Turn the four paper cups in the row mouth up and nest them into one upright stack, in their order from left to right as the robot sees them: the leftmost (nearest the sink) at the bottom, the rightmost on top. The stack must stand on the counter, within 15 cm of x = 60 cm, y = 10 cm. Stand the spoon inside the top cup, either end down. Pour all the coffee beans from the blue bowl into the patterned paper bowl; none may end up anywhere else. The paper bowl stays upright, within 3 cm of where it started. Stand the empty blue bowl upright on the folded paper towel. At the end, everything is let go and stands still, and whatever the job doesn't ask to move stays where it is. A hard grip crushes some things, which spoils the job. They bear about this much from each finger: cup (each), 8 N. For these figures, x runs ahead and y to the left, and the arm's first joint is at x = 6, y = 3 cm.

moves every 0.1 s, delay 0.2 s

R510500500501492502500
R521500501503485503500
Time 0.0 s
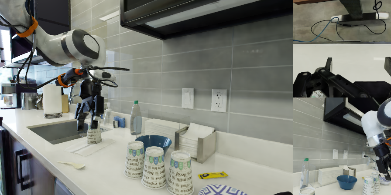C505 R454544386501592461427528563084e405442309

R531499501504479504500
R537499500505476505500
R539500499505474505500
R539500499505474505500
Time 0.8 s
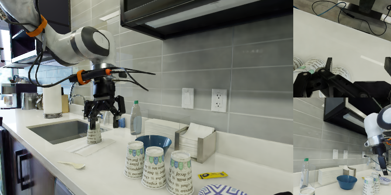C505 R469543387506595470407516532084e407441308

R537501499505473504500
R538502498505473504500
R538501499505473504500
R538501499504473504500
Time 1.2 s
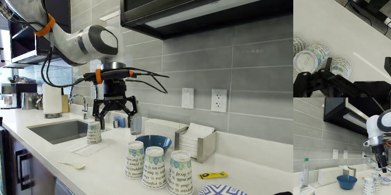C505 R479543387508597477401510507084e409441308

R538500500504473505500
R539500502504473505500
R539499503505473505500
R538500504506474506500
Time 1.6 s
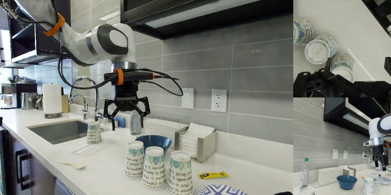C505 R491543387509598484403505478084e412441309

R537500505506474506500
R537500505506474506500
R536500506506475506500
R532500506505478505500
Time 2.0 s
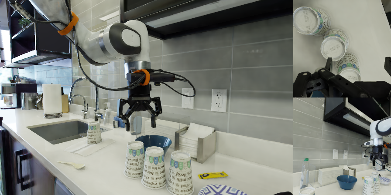C505 R501543387506599491412501453084e416442311

R528500506505481504500
R519500506503487503500
R516500506503490503500
R514500505503491502500
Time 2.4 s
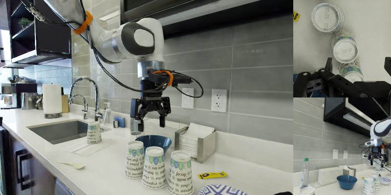C505 R509543387504600495421500438084e420442313

R513499504503491503500
R513499503503491503500
R513499503503492503500
R513500502503492503500
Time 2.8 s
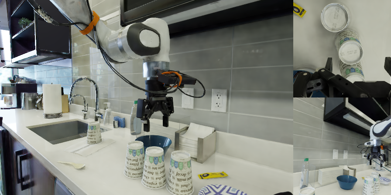C505 R512543388502600497428500431084e423443316

R511500502502493502500
R508500501502495502500
R504499502501497502500
R502499502
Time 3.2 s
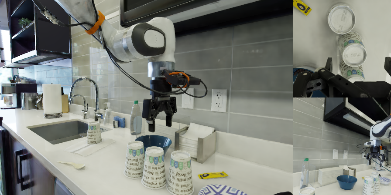C505 R515543388501600499432500426084e424443317

R501499501
hold
hold
hold
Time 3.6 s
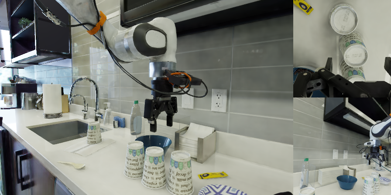C505 R516543389501600499434500425084e425443317

hold
hold
hold
hold
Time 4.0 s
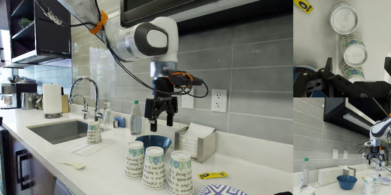C505 R516543388500600500434500425084e425443318

hold
R494513503
R488526505
R486530505
R485534507
R486533507
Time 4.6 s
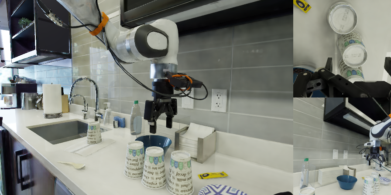C505 R515546389498600499434498425084e426444319

R488529507502501497500
R489524506502502497500
R491520504502502497500
R493516504502502498500
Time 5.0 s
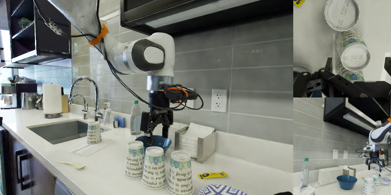C505 R512555390498600498435497424084e427444321

R494514503502502498500
R495513504502502498500
R496513504501502497500
R496514503501502497500
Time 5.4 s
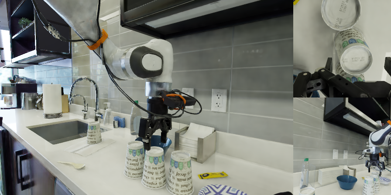C505 R511559390498600499435497424084e428444321

R496513503501502497500
R496510503501502497500
R496506503502501497500
R496504504502501497500
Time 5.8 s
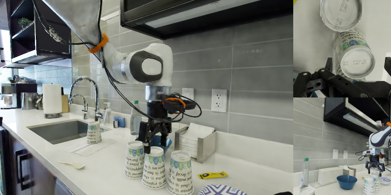C505 R511562390498600498435497424084e428445322

R496503503502501498500
R495502503
R495502502
R495500501
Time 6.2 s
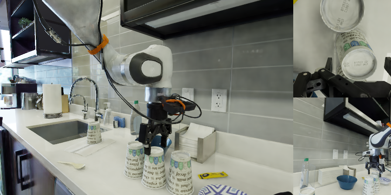C505 R511563390499600499435498424084e428445323

R496498500
R498497499
R499496499
R500497499
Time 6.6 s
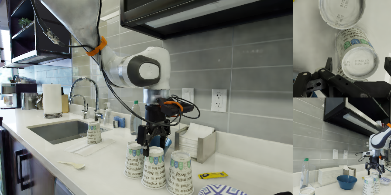C505 R510564391499600500434500425084e428445322

hold
hold
hold
hold
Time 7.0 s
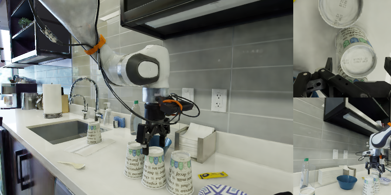C505 R510562391500600501434500425084e427444322

R501505499499500500481
R501509499499500500481
R501512500499500500484
R502515501499500500494
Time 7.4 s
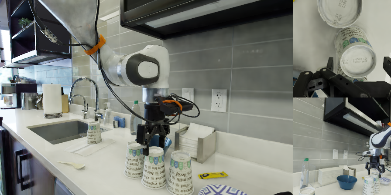C505 R510563391500600500434500425076e427444322

R503517502
R504518502
R504515503
R505514503
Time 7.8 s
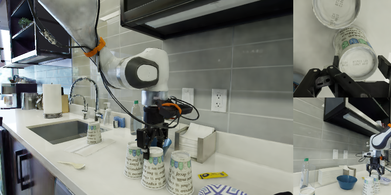C505 R509566390499600500434499425065e428445322

R505513503
R504512503
R504513503
R504514503
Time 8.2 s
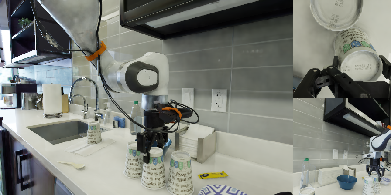C505 R509569390499600499434499425065e429445324

R504512503
R504510503
R504508503
R504507503
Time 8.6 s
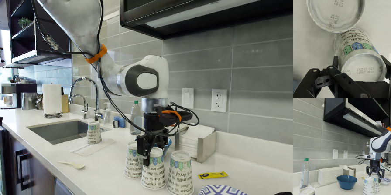C505 R509570390500600499434499425065e430445324

R504507503
R504507503
R504506503
R504506503
R504506503
R504506503
R504506503
R504506503
R504506503
R504505503
R504505503
R504505503
R504483503
R504461503
R503438503
R500420500
R498410496
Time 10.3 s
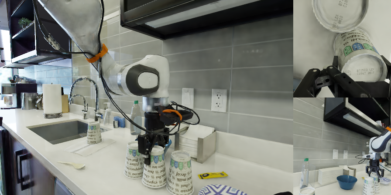C505 R511567392500600500434500425065e429445323

R496429493
R496431490
R510452483
R524465477497501500500
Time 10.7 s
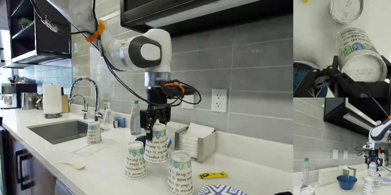C505 R511546393500600503434502425065e425443318

R533476474497500500500
R528484476496499500500
R526489479496499501500
R523492483496498501500
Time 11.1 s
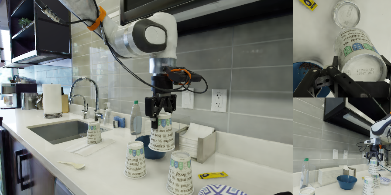C505 R518539389501600503433503426065e425443317

R521492485496498501500
R519491485496498501500
R516491486497498502500
R513490487497498502500
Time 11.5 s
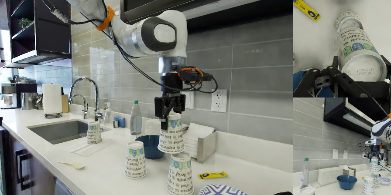C505 R524539387501600503433503426065e427444318

R511490488497498502500
R509490489497498502500
R509490490498499502500
R508490490498499502500
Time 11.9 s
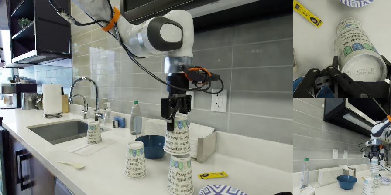C505 R528539385501600502433502426065e429445320

R506490490498499502500
R503490492498498502500
R500490493498498502500
R499490494498498502500
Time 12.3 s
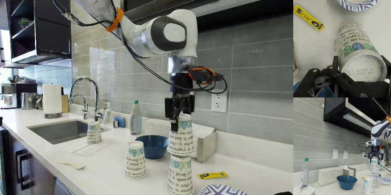C505 R531539384502600502433502426065e430445321

R498490493498499502500
R498490493498499502500
R499491494
R499493495
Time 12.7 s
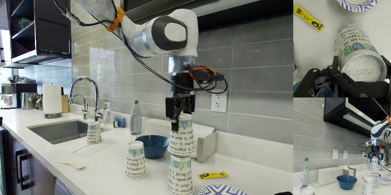C505 R531539383501600501433501426065e431445321

R499496497
R499499498
hold
hold
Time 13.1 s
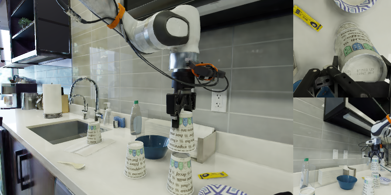C505 R531537382500600500433500425065e431445321

hold
R500516499
R500531500
R500535500
R502544502
R503547503
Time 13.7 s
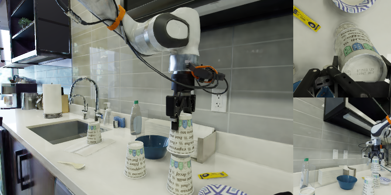C505 R530540382499600499433499425065e431445321

R503542503
R502538503
R501533503
R500523503503500499500
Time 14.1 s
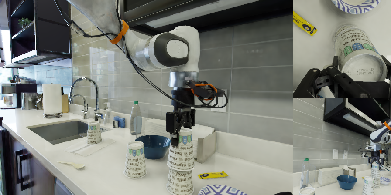C505 R531553382499600497434497425065e434447324

R500521503503500499500
R499519504503500499500
R499519504504501499500
R499515504504501499500
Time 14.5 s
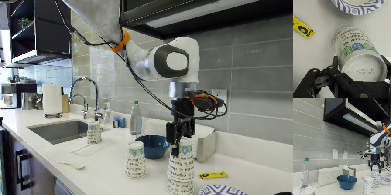C505 R531559381499600497434497425065e436448326

R499514504504501499500
R500513504503501499500
R500513504503501499500
R500514504503501499500
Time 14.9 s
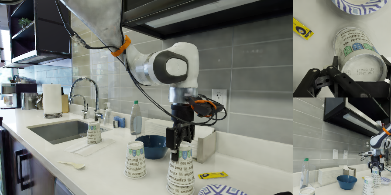C505 R531563381499600497434497425065e437448327

R499515504504501499500
R499513504504501499500
R499509504504501499500
R500506504503501499500
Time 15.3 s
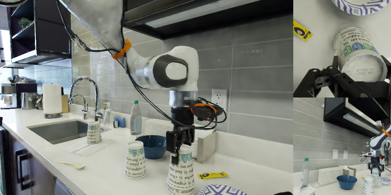C505 R531565381499600497434497425065e438449328

R500504504503501499500
R500504504503501499500
R500504504503501499500
R499504504503501500500
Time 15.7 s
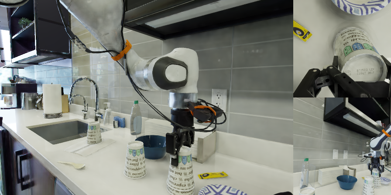C505 R531566381499600497434497425065e438449328

R499503502
R499502501
hold
hold
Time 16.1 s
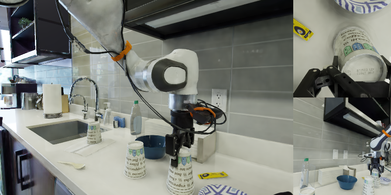C505 R531567382500600499434499425065e438449328

hold
R500485501500500500518
R500471500500500500518
R489457507500500500515
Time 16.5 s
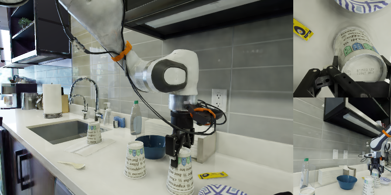C505 R530567382500600500434500425068e438449327

R477447512499500500507
R464458517
R457473520
R453488519497501500500
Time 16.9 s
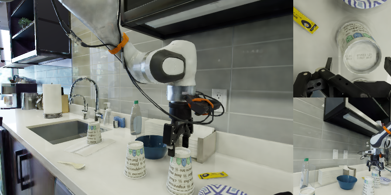C505 R527557387500600502435502424083e434447325

R462498510496502501500
R463501508496502500500
R463500509497502500500
R459499513497502499500
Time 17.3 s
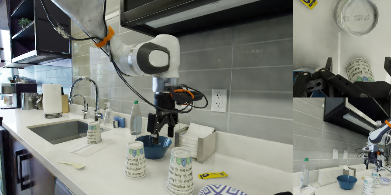C505 R516555394499600502435501424083e429445323

R467497510498502498500
R466498511498502498500
R468498511498502498500
R469499511498502498500
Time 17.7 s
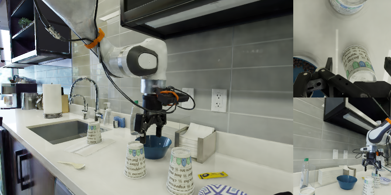C505 R505556400498600502435500424083e426444322

R471499510498502497500
R480498505498502497500
R487502501498502497500
R493505498498502497500
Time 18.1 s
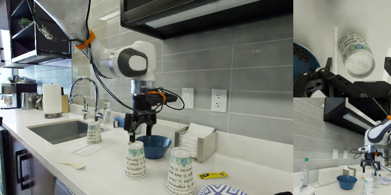C505 R497557404498600501435499424083e424444322

R496508497498502497500
R496509497498502498500
R497508498498502498500
R497508499499502498500
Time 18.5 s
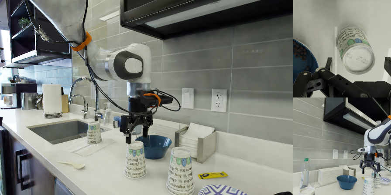C505 R494559405498600501435500424083e424444322

R498509501499502498500
R497509501498502498500
R498507501498502498500
R499504501498502498500
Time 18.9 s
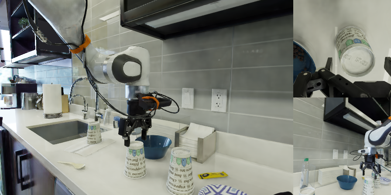C505 R493561405498600501435500424083e424444322

R501502501498502498500
R501501500498502498500
R502500500498502498500
R502500500498502498500
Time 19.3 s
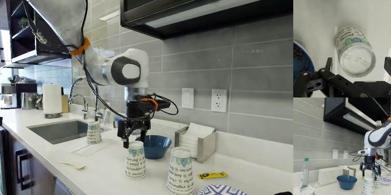C505 R492563405498600501435500424083e424444323

hold
hold
R502500499
R502500499
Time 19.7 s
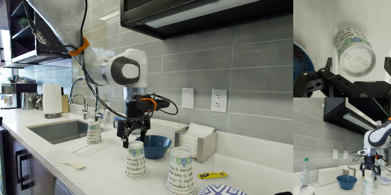C505 R492563405500600500434500425083e424444323

R502500499
R502504500500500500481
R501507501500500500481
R500511501500499500484
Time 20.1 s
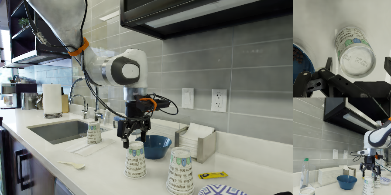C505 R493563405500600500433500425082e424444323

R499513501500499500494
R499514500
R498514500
R498510499
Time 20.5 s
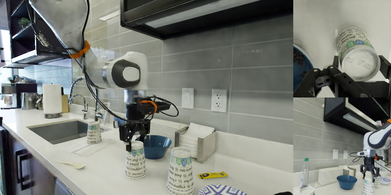C505 R493566405500600499433500425064e425444324

R498509499
R498508498
R498507498
R498508498
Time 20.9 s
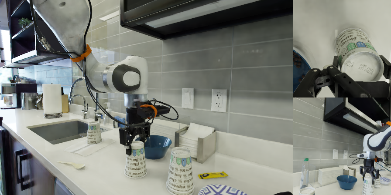C505 R493569406500600499433500425065e426445326

R498509498
R498508498
R498508498
R498507498
